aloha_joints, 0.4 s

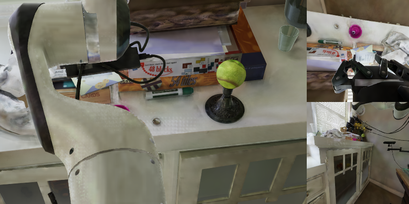R joints -10 33 0 -54 1 105 -4, 779 -124 121, 30 -1 -95, 10 99 2, 76. Camera 88 -14 770, 63 -23 -74, -34 -94 0
[-0.170, 0.570, 0.007, -0.934, 0.024, 1.837, -0.062, 0.87]

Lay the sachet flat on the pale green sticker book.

[-0.152, 0.627, -0.011, -0.903, -0.005, 1.869, -0.015, 0.42]
